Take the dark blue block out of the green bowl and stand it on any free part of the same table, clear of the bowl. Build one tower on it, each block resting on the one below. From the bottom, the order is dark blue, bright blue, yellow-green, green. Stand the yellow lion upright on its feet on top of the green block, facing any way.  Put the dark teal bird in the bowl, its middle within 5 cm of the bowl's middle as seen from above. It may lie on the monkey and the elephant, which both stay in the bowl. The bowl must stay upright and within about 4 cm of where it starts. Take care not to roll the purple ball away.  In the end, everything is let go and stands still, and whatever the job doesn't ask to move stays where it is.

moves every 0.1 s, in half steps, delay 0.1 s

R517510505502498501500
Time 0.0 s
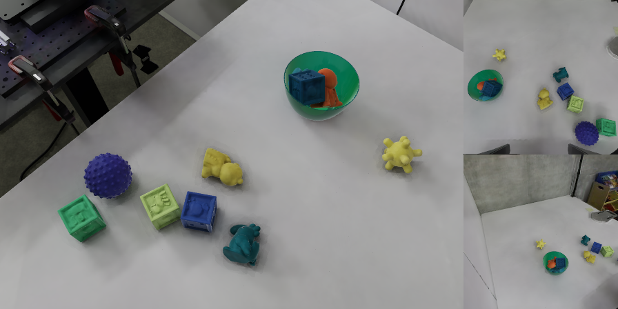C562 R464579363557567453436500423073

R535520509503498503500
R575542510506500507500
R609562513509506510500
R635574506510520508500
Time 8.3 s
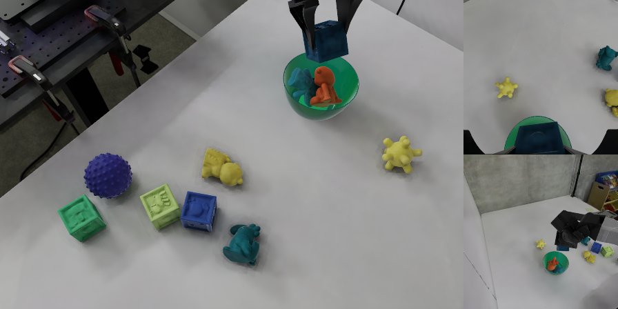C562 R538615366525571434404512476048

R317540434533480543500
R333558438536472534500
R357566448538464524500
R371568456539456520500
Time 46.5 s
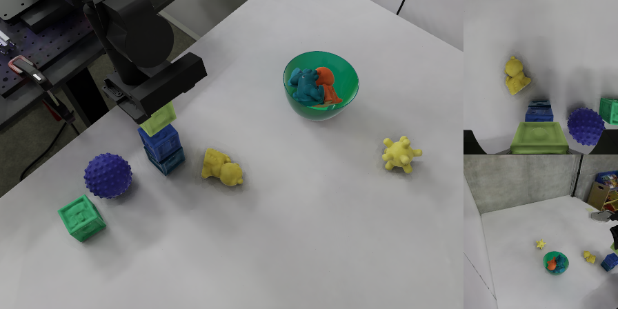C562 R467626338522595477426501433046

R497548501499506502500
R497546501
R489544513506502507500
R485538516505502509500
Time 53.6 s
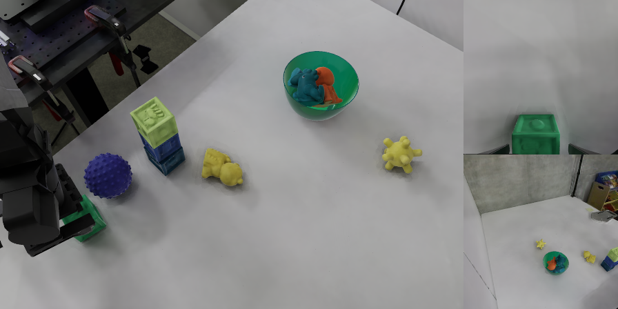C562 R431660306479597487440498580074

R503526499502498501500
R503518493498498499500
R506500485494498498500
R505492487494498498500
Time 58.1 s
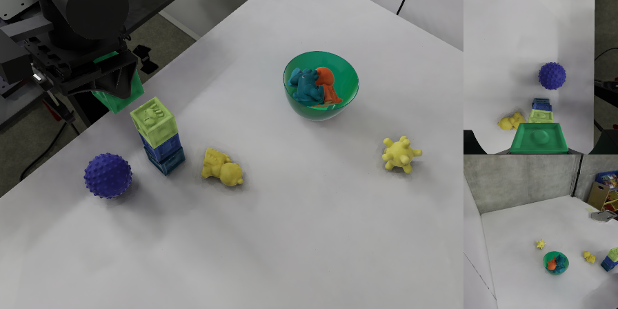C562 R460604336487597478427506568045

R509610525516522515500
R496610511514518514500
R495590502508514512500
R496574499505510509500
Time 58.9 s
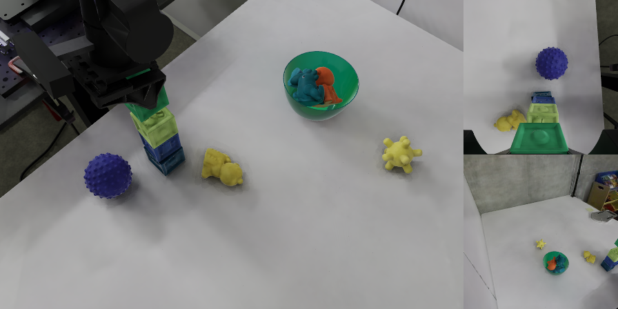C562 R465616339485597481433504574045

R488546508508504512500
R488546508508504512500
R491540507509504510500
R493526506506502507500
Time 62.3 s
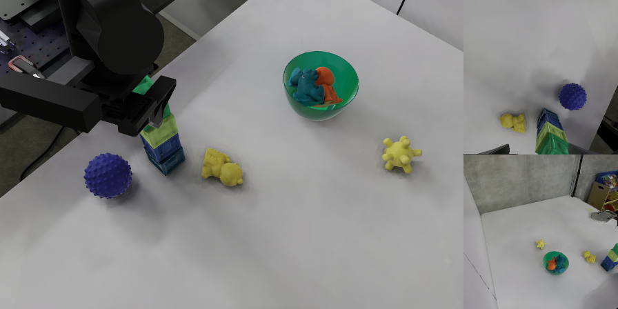C562 R467606322492596471403500525074

R565572532517382511500
R571566526513382505500
R566570528515382506500
R556576537517384507500
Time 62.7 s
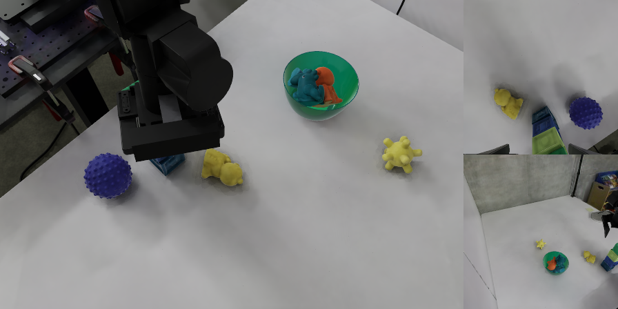C562 R478621326499598479405492468074

R553584540517384505500
R553594540518384503500
R534604539519394505500
R513616537521402506500
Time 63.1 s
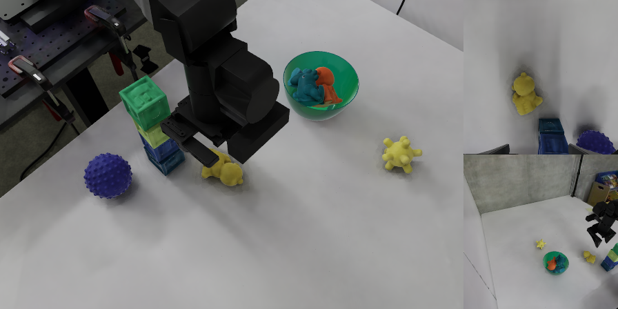C562 R487635332505599488437494422074

R509596516513422501500
R513576494505438493500
R511540489501460492500
R503516497504476495500
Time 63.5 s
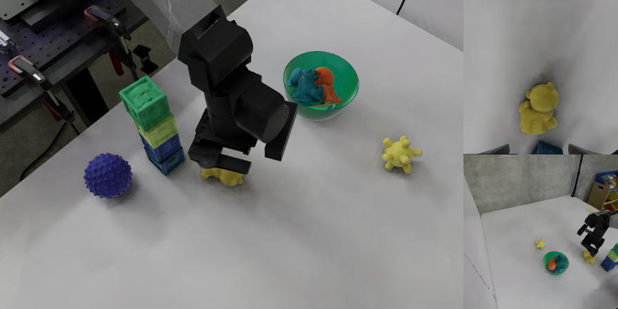C562 R491652333509599494472497404074

R497506503504486500500
R499502504504492500500
R499502504504494500500
R499502504505496498500
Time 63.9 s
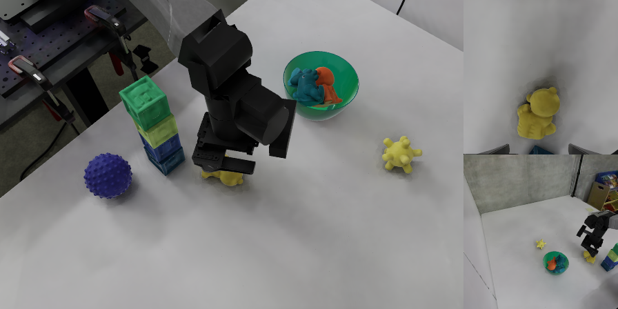C562 R491652333509599495477497403074

hold
hold
hold
hold
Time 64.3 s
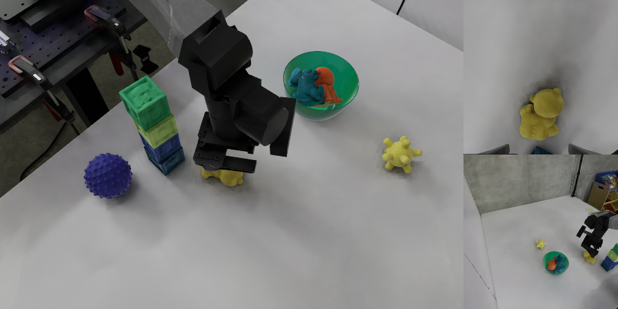C562 R491652334510599497479499402074

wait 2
R496512499499502502500
R494524498501502503500
R493538502502502505500
R492550503504504506500
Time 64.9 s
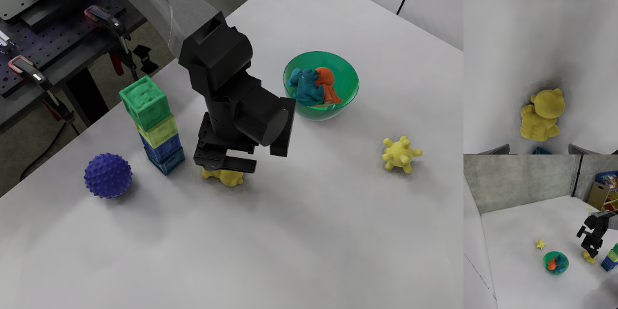C562 R491654335510600498479500402074

R496552500
R502544494
R506536491
R501538496
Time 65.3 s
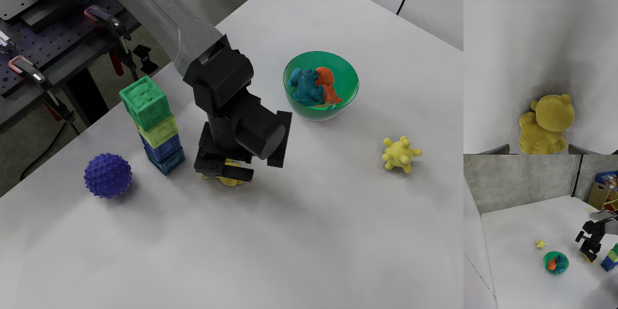C562 R490662335508600500479501402074

R498536499
R495534502
R498522499
R504506495
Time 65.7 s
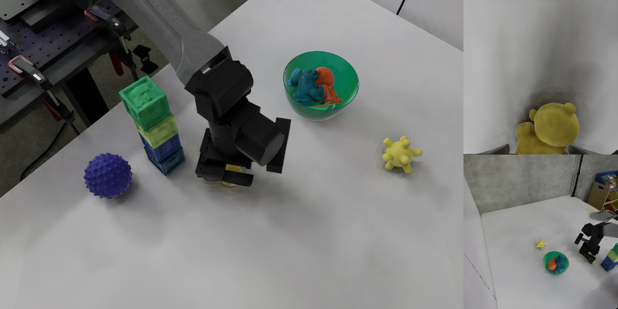C562 R490667336507600501479502402074

R508494490495504496500
R508492490495504496500
R508492490495504496500
R505492493
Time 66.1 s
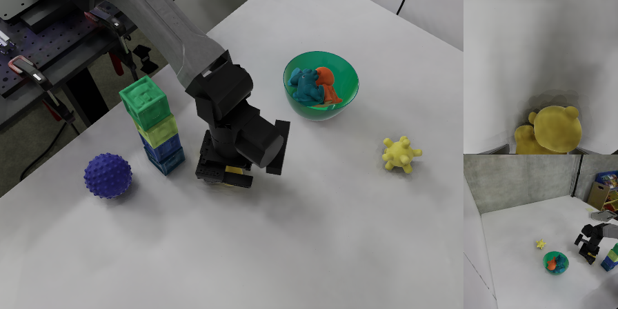C562 R490668335507600500479502402074

R504492495
R501492496
R501490498
R502488494
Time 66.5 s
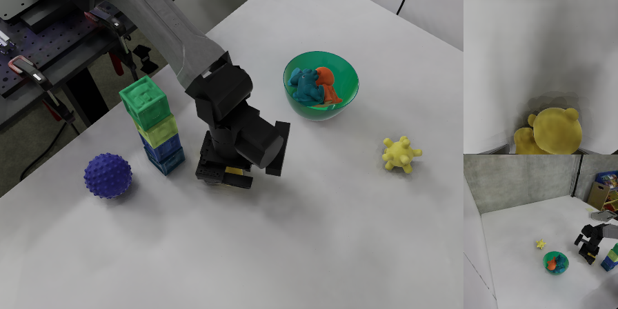C562 R490669335507600500478502403074

R502486494
R504486495
R504488495
R504488495
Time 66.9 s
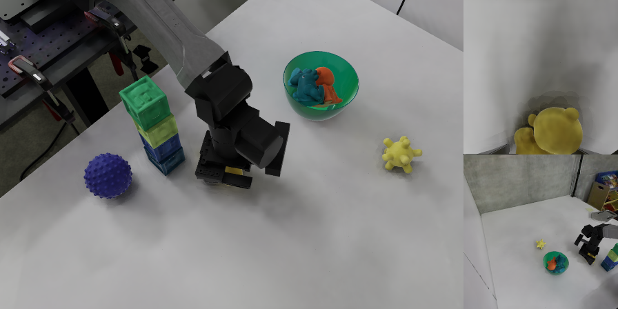C562 R490669336507600500477502403074

R504488495
R504488495
R503492497
hold
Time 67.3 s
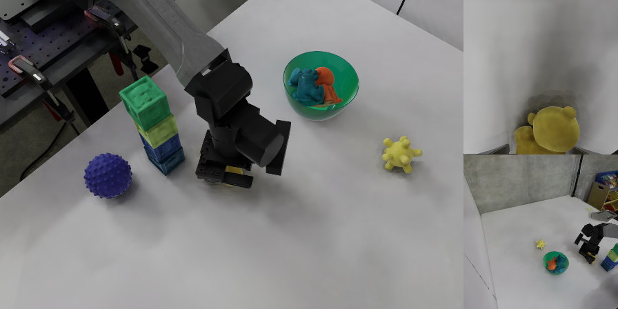C562 R491668335508600499477501403074

hold
hold
R500502500501498503460
R500502500499498502460
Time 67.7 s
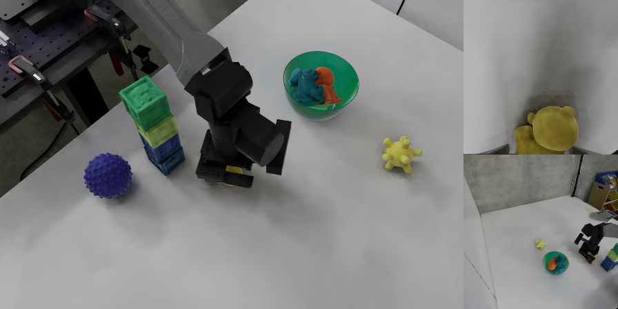C562 R491667335508600499477501403066

R503502497498498499466
R501508498500498500473
R497508503501498503473
R497508501501498503473
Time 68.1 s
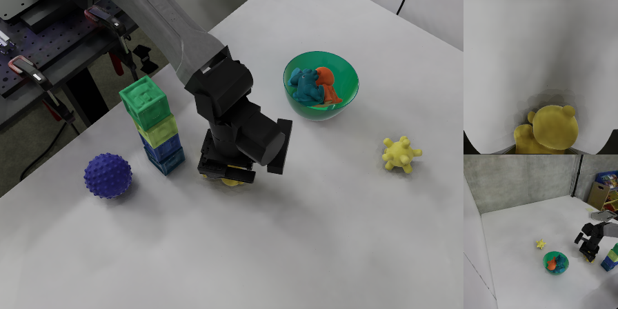C562 R491667335509600499477501403052

R511460489495500496490
R526414478490500487490
R539378489488498482490
R554346500486498475490
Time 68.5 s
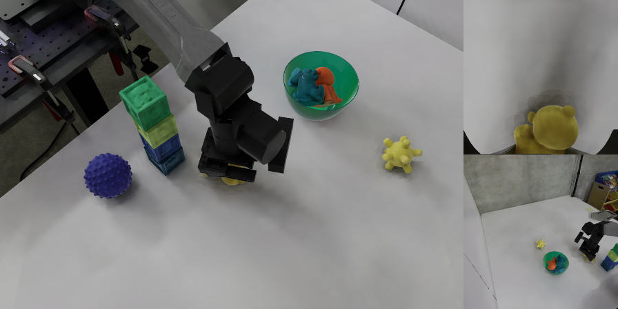C562 R491663334509600499477501403052

R558324516485500462490
R553326545490502455490
R549342562494504444490
R547356566497506437490
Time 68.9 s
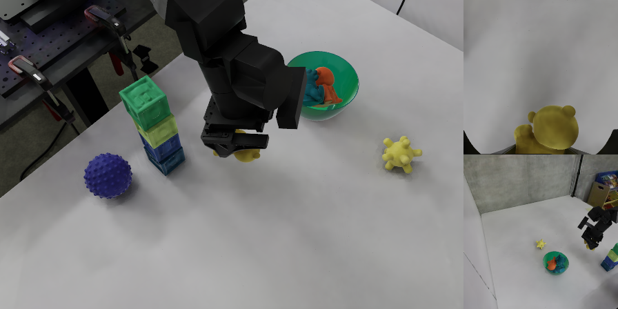C562 R499637333529595486476493403052

R529362563498506428490
R513364559498506424490
R488370553500506425490
R467378545499504426490
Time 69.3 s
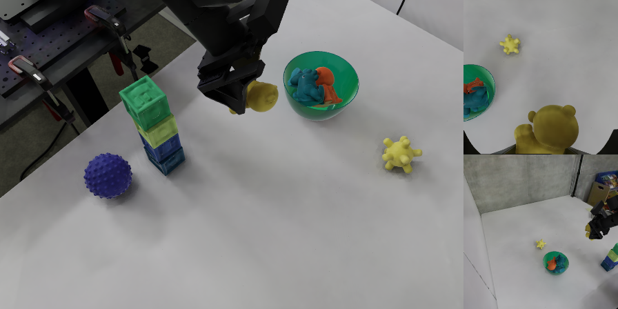C562 R506612339565571474471492405052

R428408530501506432490
R399436522503508437490
R376480520508506443490
R368508519508502447490
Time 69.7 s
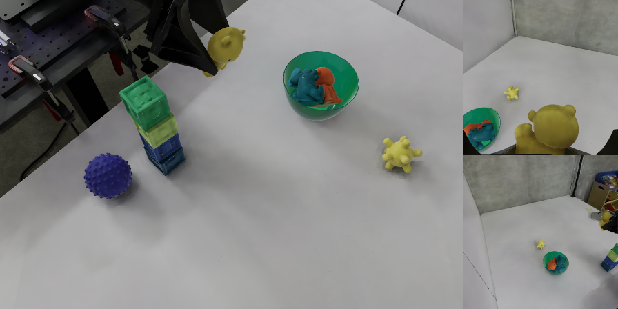C562 R495592339587533463462495407052

R378564521517498457490
R396608524527492465490
R437614535527484474490
R468614543526478482490
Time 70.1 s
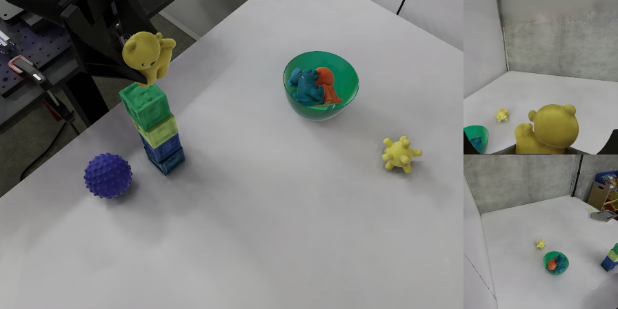C562 R474595335590505457457501410052

R493584545520478488490
R504560540512480492490
R502542529506486496490
R498538521505490498490
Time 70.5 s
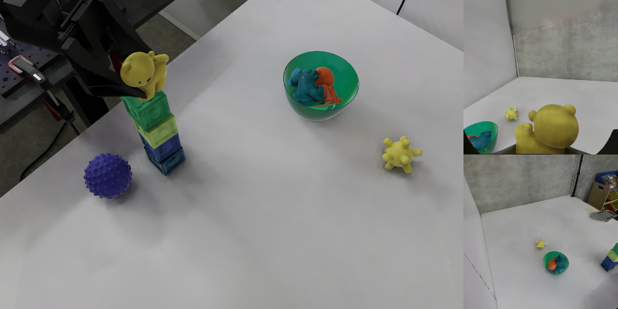C562 R473604338593497464464505407052

R495534517508494501490
R495532517510494502490
R496528516510496502490
R496528516510496502490
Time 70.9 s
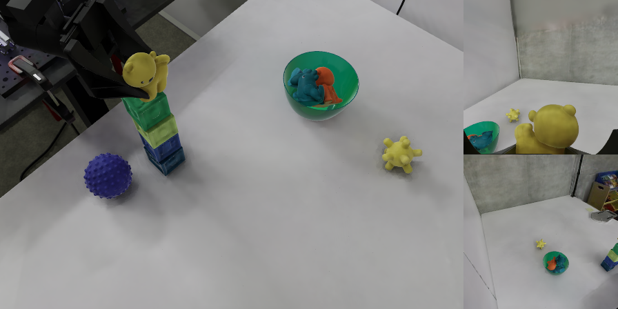C562 R473604338594495466466504406052

R494528515512496503490
R496522511509496504490
R497512507
R500506504
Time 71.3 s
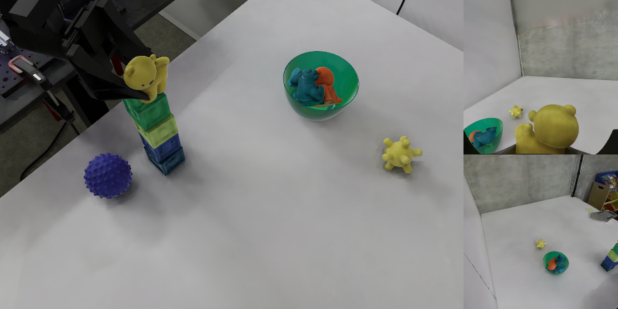C562 R472607340594497467467507406052

R501504503
R500504500
hold
hold
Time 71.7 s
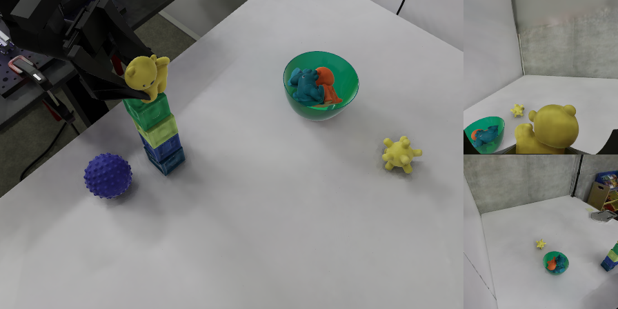C562 R472608340595498467468508406052

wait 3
R493498502498502499490
R486498503497504501490
R483498504495504502490
R482488502489504500490
R487482499485502500490
R491476496483500500490
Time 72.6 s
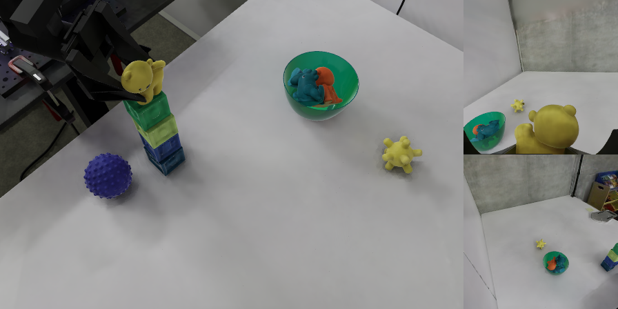C562 R470611342594500466466510407052

R495474496483500500490
R497474497484500498490
R499474497486500499490
R499474497488500497490
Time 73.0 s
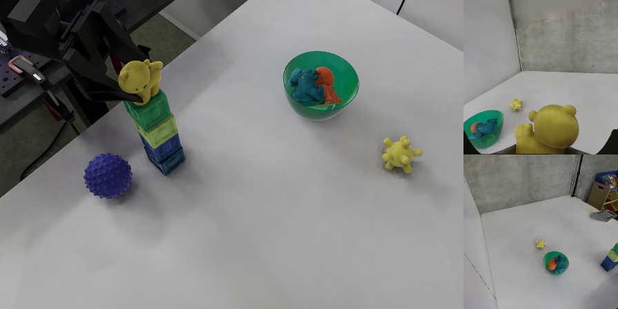C562 R469611341594500466466508406052

R499476497488500497490
R499478497490500498490
R500484500492500499490
R500490500
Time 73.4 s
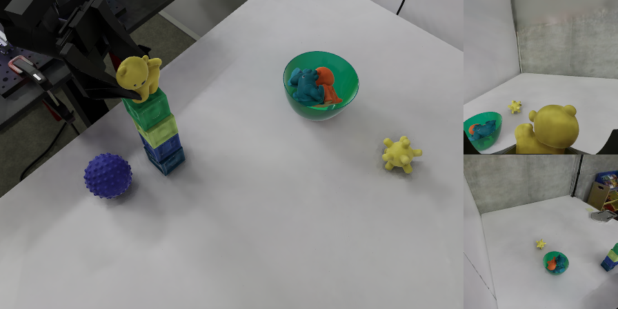C562 R469609341594498466466504406052

hold
hold
hold
R499506497497500503490
R498512493495502507490
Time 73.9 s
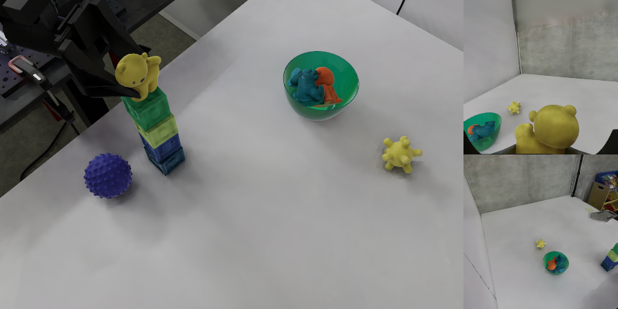C562 R469608341594497466466502406052

R497516492497502507490
R498518495500502506490
R498516495502500505490
R500518496505500504490
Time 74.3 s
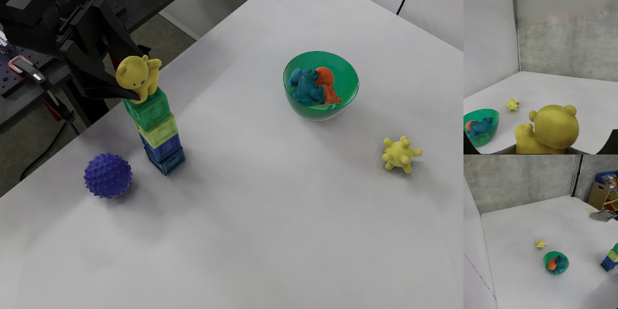C562 R469609341594499466466500406052

R499516497505500504490
R500514500506500502490
R500512500
R500510500
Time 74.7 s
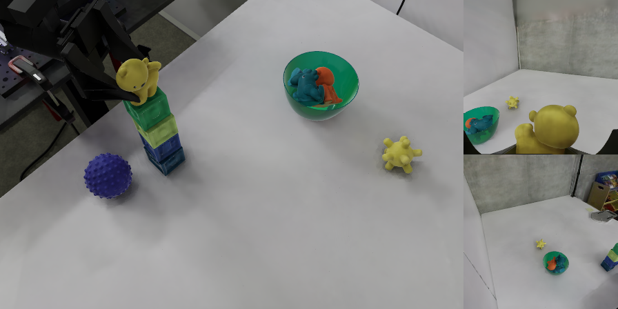C562 R468610341594501466466500406052

R501510498
R501510498
R501510498
R501510498
R501508498
R501506498
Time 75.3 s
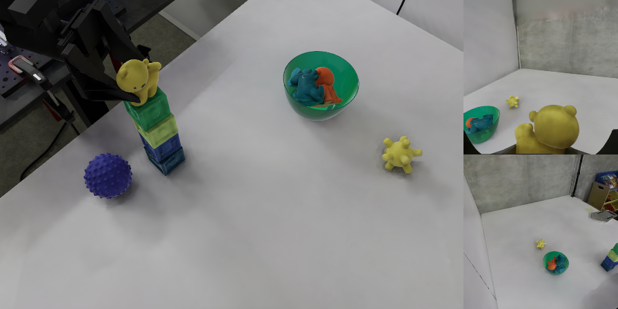C562 R468611341594501466466501406052

R501506498
R501506498
R501504498
hold
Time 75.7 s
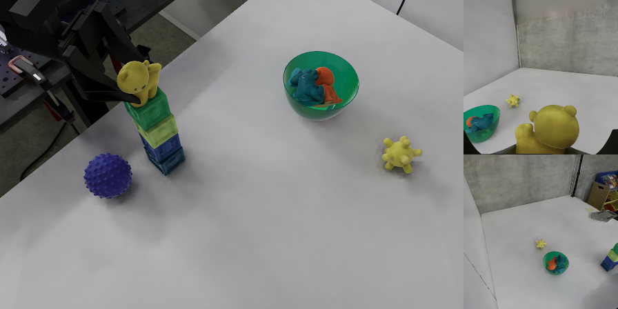C562 R468612341594502466466501406052

hold
hold
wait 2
R501498498500500500522
R501498498500500500522
